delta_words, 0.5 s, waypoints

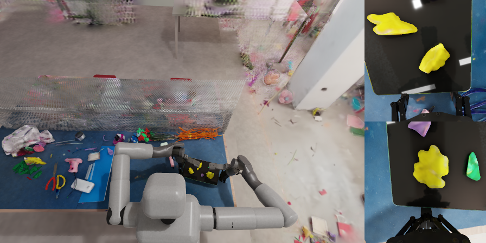R 290 1244 373, -26 97 -4, 19 9 98, 0. L 30 1240 452, 16 99 -5, -27 0 -96, 72. Camera 1300, 2 82 57, 100 -2 0

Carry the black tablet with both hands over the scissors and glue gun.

R left 13 up 30 away 15 ccw 1 tipleft 1 L right 8 up 33 away 10 cw 1 tipright 1
